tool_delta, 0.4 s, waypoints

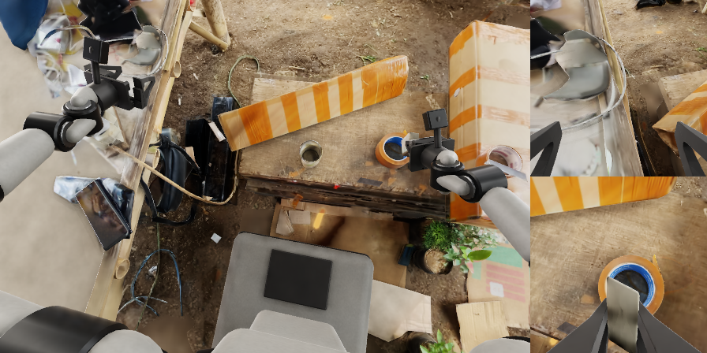R 316 749 273, -14 76 63, 98 4 18, 18. L -365 571 401, 28 56 78, 94 1 -35, 89. Camera 919, -9 96 25, 100 10 0

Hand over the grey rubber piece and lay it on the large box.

R489510520496500499482 L489482516502498498501
